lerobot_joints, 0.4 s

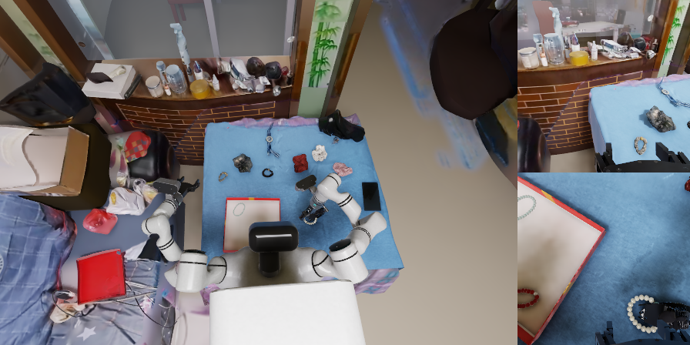R joints 33 93 -100 -101 -121 -108 191, 279 -205 99, -2 13 -99, 50 -86 -12, 64. L joints -10 -115 45 115 129 89 -150, 422 322 231, 79 -22 -57, -27 -96 0, 64. Camera -157 28 1395, 46 -1 -89, -6 -100 -2
{"right_j1.pos": 32.9, "right_j2.pos": 93.1, "right_j3.pos": -100.5, "right_j4.pos": -100.5, "right_j5.pos": -121.0, "right_j6.pos": -107.7, "right_j7.pos": 191.4, "right_grip.pos": 100, "left_j1.pos": -9.5, "left_j2.pos": -114.6, "left_j3.pos": 45.3, "left_j4.pos": 115.5, "left_j5.pos": 129.4, "left_j6.pos": 89.3, "left_j7.pos": -149.9, "left_grip.pos": 100}

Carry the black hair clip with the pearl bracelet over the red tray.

{"right_j1.pos": 40.8, "right_j2.pos": 87.6, "right_j3.pos": -108.6, "right_j4.pos": -90.9, "right_j5.pos": -117.7, "right_j6.pos": -104.2, "right_j7.pos": 154.4, "right_grip.pos": 100, "left_j1.pos": -9.5, "left_j2.pos": -114.6, "left_j3.pos": 45.3, "left_j4.pos": 115.5, "left_j5.pos": 129.4, "left_j6.pos": 89.3, "left_j7.pos": -149.9, "left_grip.pos": 100}
